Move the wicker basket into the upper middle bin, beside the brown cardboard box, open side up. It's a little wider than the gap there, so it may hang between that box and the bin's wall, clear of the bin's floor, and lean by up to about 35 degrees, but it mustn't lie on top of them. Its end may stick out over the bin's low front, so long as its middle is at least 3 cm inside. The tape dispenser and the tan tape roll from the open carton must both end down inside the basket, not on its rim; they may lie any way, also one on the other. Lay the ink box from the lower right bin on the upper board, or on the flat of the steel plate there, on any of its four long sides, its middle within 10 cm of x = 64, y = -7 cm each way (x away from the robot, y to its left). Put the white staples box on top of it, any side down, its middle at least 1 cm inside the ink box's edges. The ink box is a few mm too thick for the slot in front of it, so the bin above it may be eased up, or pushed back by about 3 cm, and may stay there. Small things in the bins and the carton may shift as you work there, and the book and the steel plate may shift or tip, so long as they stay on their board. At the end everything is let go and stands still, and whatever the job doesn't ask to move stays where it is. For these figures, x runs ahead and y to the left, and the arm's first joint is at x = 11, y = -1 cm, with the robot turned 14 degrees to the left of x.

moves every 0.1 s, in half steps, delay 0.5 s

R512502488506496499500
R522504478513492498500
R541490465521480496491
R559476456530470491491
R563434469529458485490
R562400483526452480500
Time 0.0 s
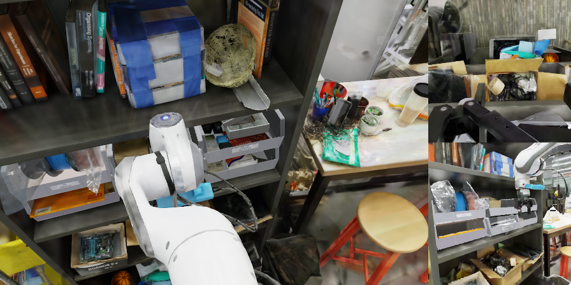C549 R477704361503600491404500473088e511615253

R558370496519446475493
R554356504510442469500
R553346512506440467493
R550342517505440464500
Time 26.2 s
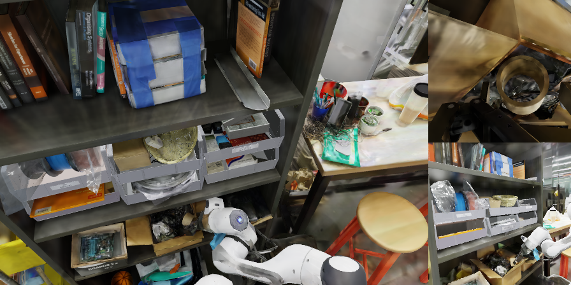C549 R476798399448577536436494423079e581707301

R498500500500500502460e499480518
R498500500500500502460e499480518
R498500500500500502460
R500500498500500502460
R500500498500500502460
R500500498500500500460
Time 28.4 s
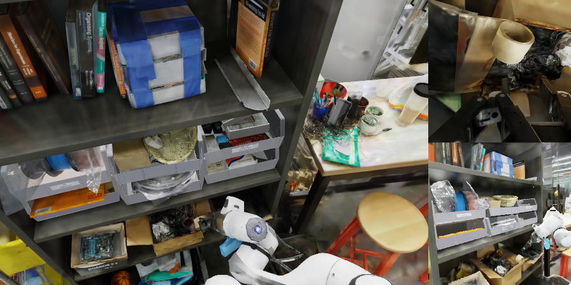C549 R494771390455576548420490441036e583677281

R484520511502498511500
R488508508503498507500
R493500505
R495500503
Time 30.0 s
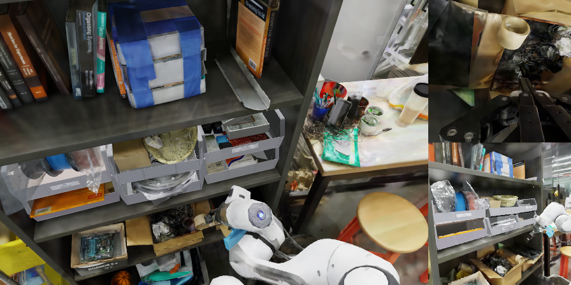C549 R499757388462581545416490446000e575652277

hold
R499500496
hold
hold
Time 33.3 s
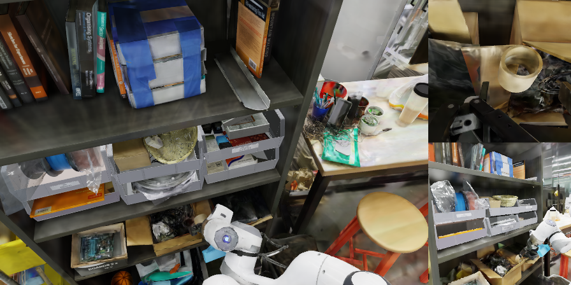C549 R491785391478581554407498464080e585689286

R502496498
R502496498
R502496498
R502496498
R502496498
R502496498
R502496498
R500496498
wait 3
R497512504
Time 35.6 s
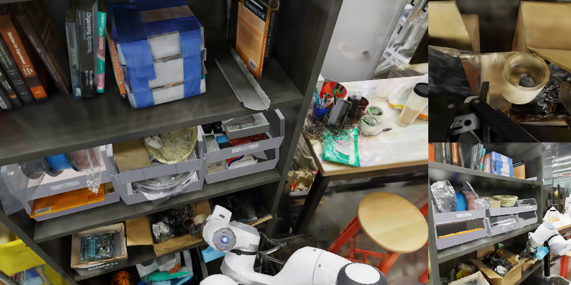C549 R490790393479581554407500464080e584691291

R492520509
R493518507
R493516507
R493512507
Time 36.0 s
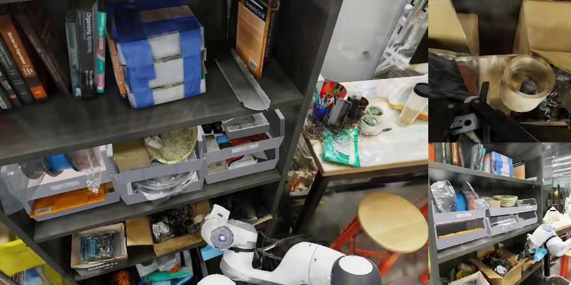C549 R489794396479582554407500464080e583693296

R495508505
R500504502
hold
R504498499
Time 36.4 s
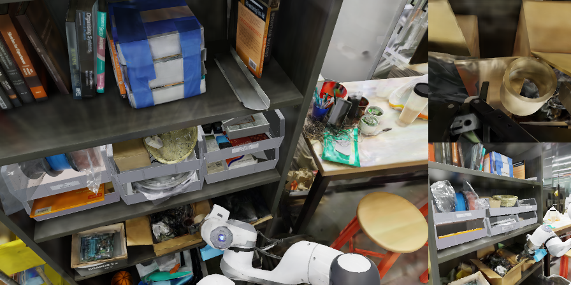C549 R489795396480582554406499465080e583693298

R504496499
R504496499
R504496499
R504496499
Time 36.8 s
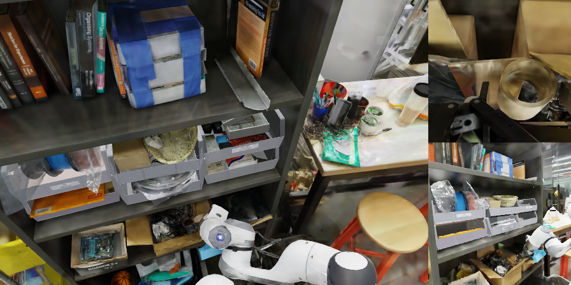C549 R488797397479582554406499466080e582695299

R502496498
R502496498
R502496498
R502496498500500500460
R502496498500500500460
R500496498500498500460
R498496498500498500460e499486506
R498496498500498500460e499486508
R498496498500498500460
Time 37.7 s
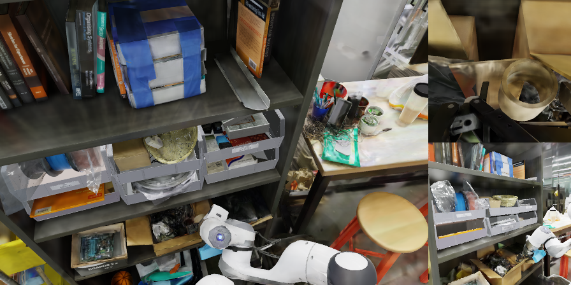C549 R488797397480582554406499466078e582695299

R500496498500498500460
R500498500500498500460
R503482494
R506468491502496500490
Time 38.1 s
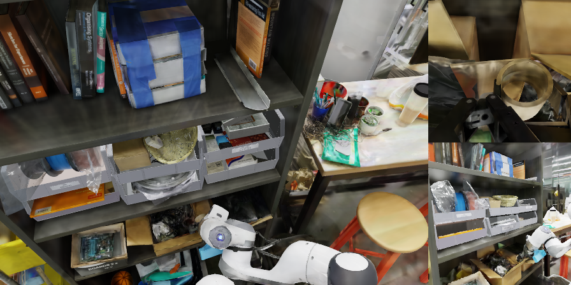C549 R488797397480582554406499467055e583695299

R509452483
R517442477500496502490
R527434464494496501490
R537430454490498498490
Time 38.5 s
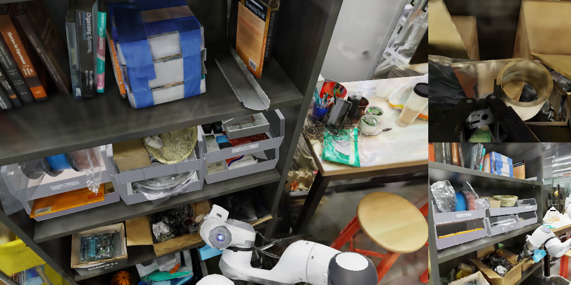C549 R489796397480582554406499466055e583694299

R552422440483498495490e486366443
R560418430477500492490
R567412423474500489490
R570412419474500485490
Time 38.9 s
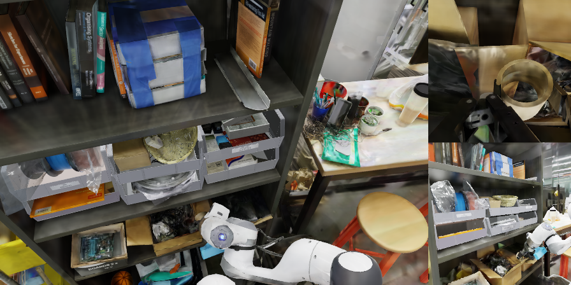C549 R489790396478581555407499464055e583688297

R565404424474498485490
R557400431477496483490
R547388446481494484490
R539382456484490485490e402394378
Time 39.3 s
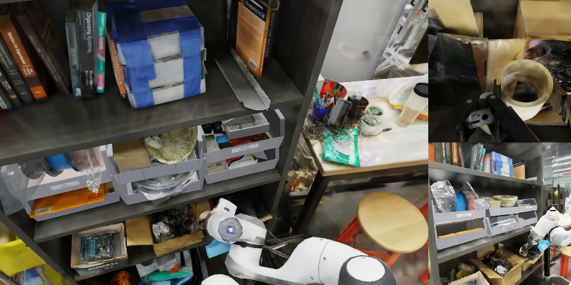C549 R495778390478585549406496465055e581672289

R529376465490488488490e444464362
R524370472492488490490
R515356476495488495490
R506342481500488502490
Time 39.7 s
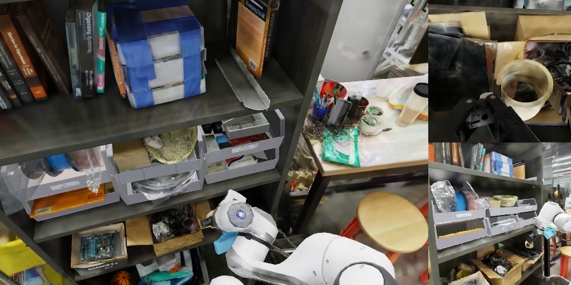C549 R502761383481590539407495465055e571648277

R494330479507490507490e546616384
R490322478513492508490e547620399
R479316470518496511490
R474312465522498512490
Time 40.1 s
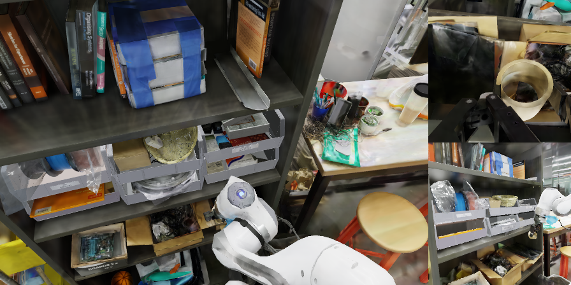C549 R507742379488594532408501461055e559636261

R469312460526500513490
R469312458528504513490
R470314456528506515490
R470316454528508515490e518566471
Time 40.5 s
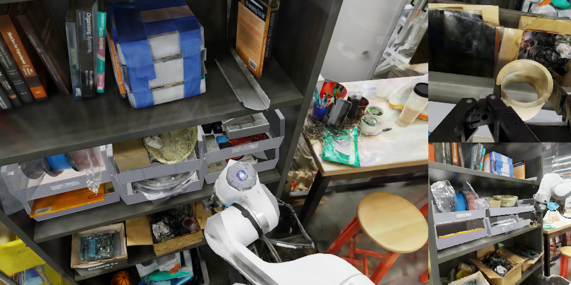C549 R506722378488594533409503459055e561643248

R463330467528510513490
R455344478526510513490
R437384513525512509490
R420414546526514505490
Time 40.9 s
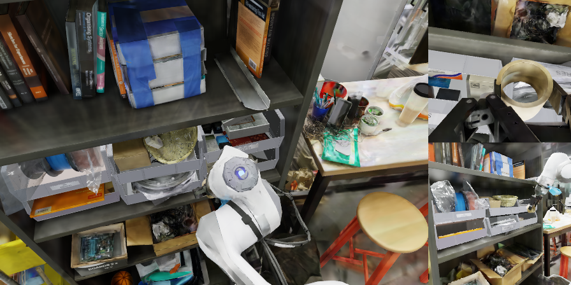C549 R499691374484586548409506459055e563655237

R414452580526514501490
R416478604523514494490
R428506617520508491490
R441520621516506489490
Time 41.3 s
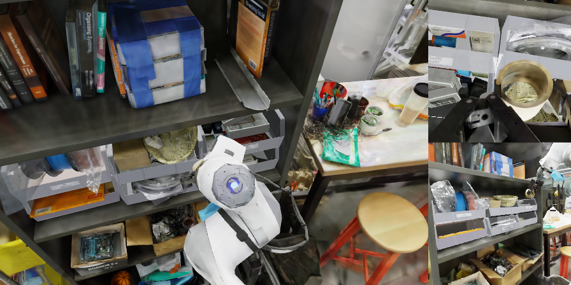C549 R493667370483576563407508465055e563659233

R460526619514504490490
R477528614512502490490e424396580
R490526596509504494490e436420570
R496522579507504497490
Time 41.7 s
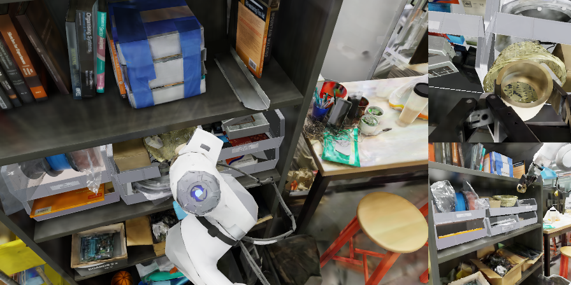C549 R481660379486566574405512471055e558648238

R499520563
R500518555
R503516549
R503516547
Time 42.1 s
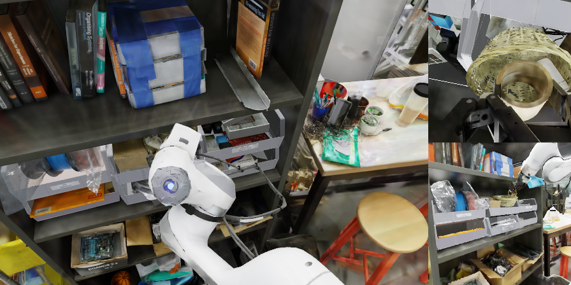C549 R473666391489562578406519471055e549633247

R505504538
R507492530
R508482522
R511476518506502503490
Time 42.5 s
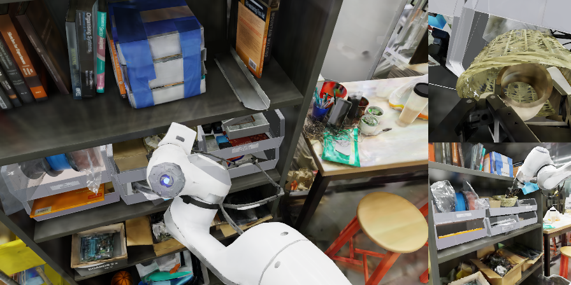C549 R470673400490561578406521472055e542624255

R511476516506502503490
R512476514506502503490
R510482512
R507488507
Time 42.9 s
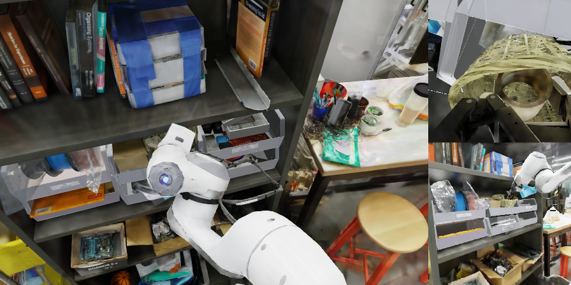C549 R469678403491562578406521472055e538621259

R503496505
hold
hold
hold
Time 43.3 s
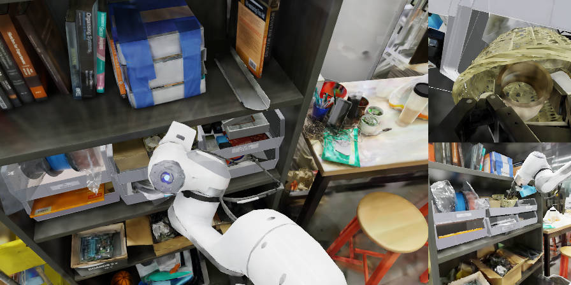C549 R470676405491560579406521473055e538621259

hold
hold
hold
hold
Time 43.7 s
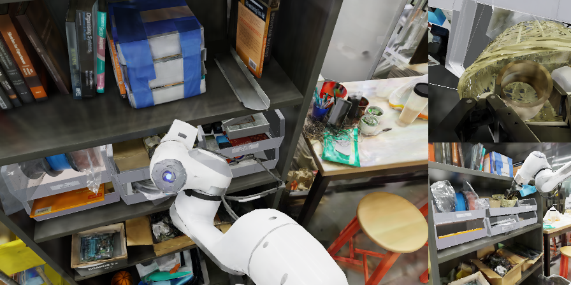C549 R471675405491560580406521473055e538621259

R500498500500500500515
R500498500500500500515
R500498500500500500515
R500500498498500500509
R503488486
R507474473
R513458452
R521444433498498500500
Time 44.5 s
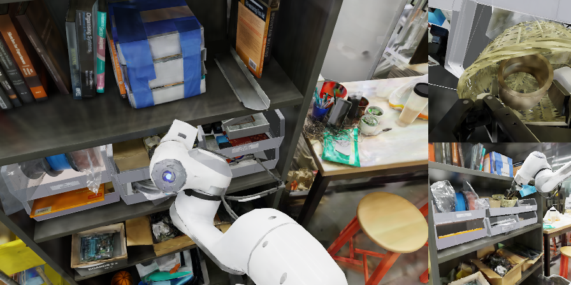C549 R471675406491560580406521473064e538621259

R533440400493494503493
R542446373487490506493
R557458358482484509476
R566468353482480511481
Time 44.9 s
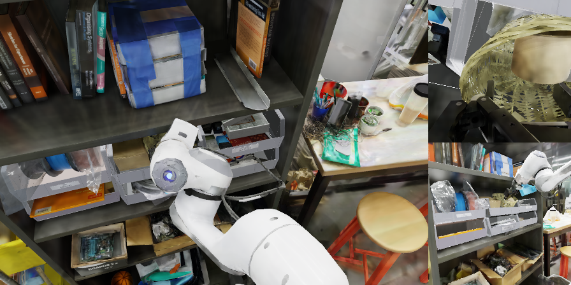C549 R471673405490559580406520474070e539622258

R576484365484478511460
R579498378483476513464
R565512400486476512460e579662460
R547518419486476510468e556632472
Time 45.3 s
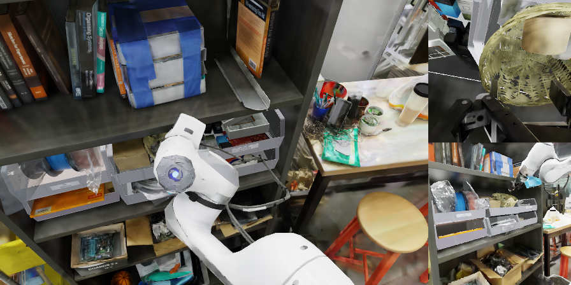C549 R477662397490560579405517474061e548631249

R517522440489480506477
R496524457491482502487
R485526469492486499500
R482526476492488497500
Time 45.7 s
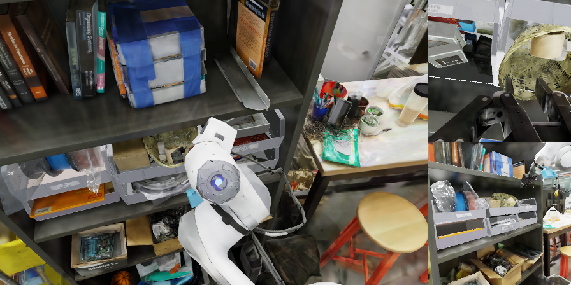C549 R491655382483564575405510470027e561651238

R482524478492488497500
R484522479492488499500
R487516481494490499500
R492510486498494500500
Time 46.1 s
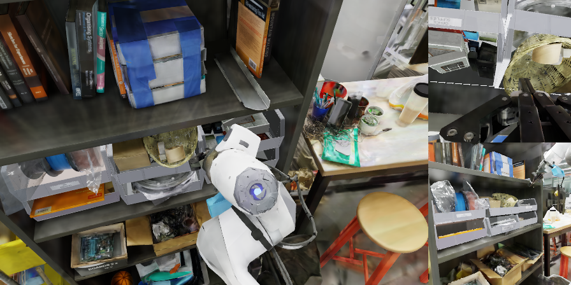C549 R497654376477564573406506465000e566664234

R496504491
R499502496
hold
hold
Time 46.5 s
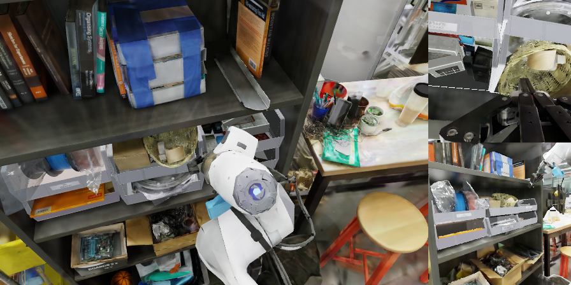C549 R495657375475566571408506462000e566665234

hold
hold
hold
hold
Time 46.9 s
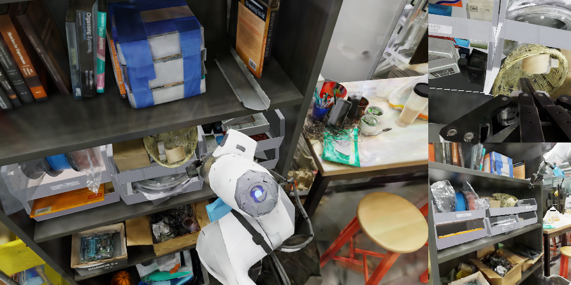C549 R495658373474566570408506460000e567667234

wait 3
R510504510e501496504
R535514533500504502500e510502514
R568530561499506504500e523512529
R605554593499510506500e535522543
R623580614499512506500e545534555
R626608623499510506500e551542566
R614628619499510504500e550548568
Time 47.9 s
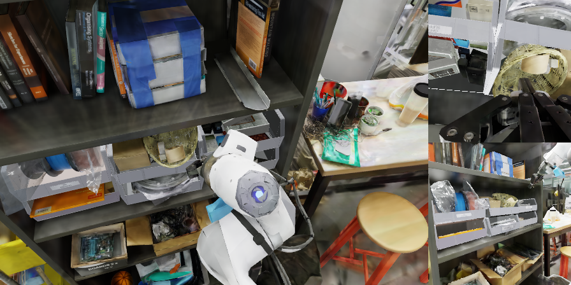C549 R495658373473567570408505460000e568667235

R597636603497508504500e543550563
R574620583500506502500e535546551
R546582557e524536537
R524534537e514524523
